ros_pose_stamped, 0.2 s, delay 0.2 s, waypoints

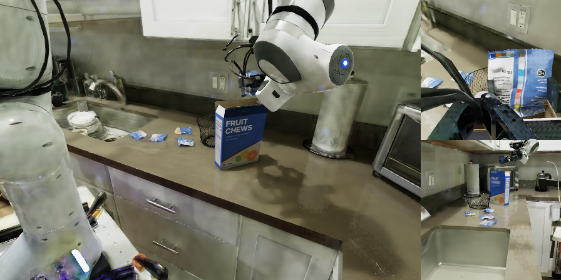R 583 -63 326, 41 86 -30, 91 -42 1, 56. Camera -20 -494 498, 63 63 -46, 71 -70 1
pose: {position: {x: 0.5829, y: -0.0629, z: 0.3262}, orientation: {x: -0.681, y: -0.434, z: -0.499, w: 0.315}}
gripper: {position: 0.0561}

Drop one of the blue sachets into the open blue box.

pose: {position: {x: 0.5918, y: -0.0312, z: 0.2850}, orientation: {x: -0.683, y: -0.432, z: -0.498, w: 0.316}}
gripper: {position: 0.0154}
